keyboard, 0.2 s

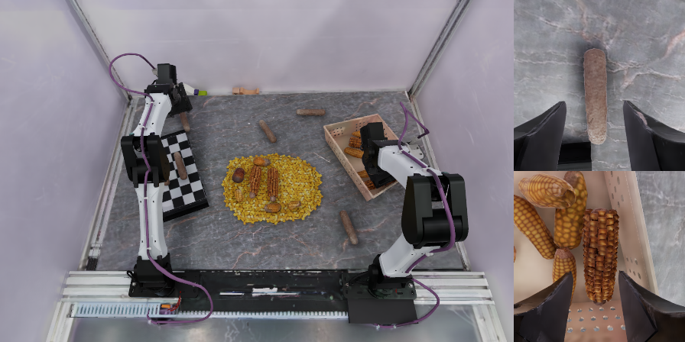R 362 896 478, 56 80 23, 30 6 -95, 44. L -323 898 772, -13 80 58, 94 -8 33, 51. Camera 959, -3 87 49, 100 4 0

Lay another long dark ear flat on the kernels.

R> f6 s1 k1
